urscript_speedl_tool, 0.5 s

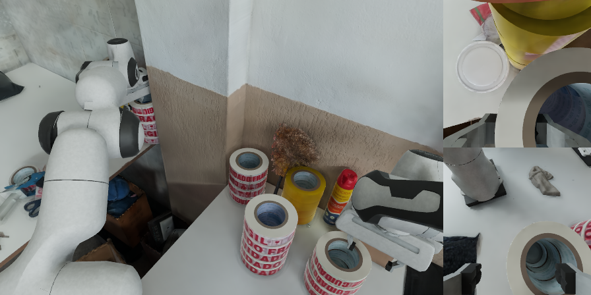R 363 654 350, -17 96 -23, -80 0 60, 77. L -359 649 1008, -2 99 12, 77 -7 64, 33. Camera 873, 0 66 75, 100 0 0

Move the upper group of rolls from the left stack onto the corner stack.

speedl(in_tool([0.000, 0.000, 0.000, 0.00, 0.00, 0.00]), a=5) # right
rq_move(0) # right
speedl(in_tool([0.003, 0.000, -0.022, 0.01, 0.00, 0.00]), a=5) # left
rq_move(255) # left
